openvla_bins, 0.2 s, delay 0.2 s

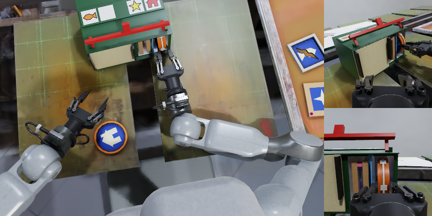R 1 -208 1155, -25 -91 33, 97 -25 6, 27. L -200 -39 1063, 40 -67 62, 88 48 -4, 60. Camera 1153, 0 -24 -97

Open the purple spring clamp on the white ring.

133 147 123 128 128 128 0 134 127 126 123 124 162 171
